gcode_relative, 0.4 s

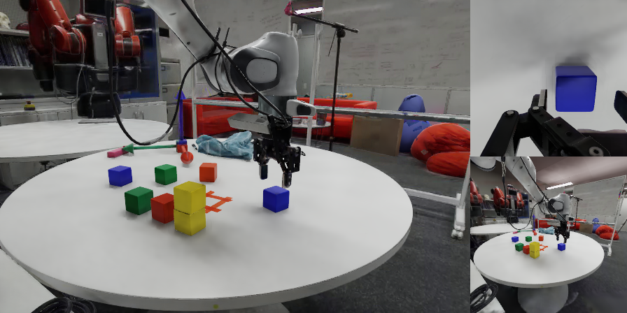R 627 -264 70, -1 -1 -100, 30 95 -1, 73. Camera 14 -579 322, 79 56 -26, 58 -81 0

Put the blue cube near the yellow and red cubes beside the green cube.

G91 G1 X-1.3 Y-0.3 Z-0.1 A-0.5 B-0.1 C-0.1 S72.3
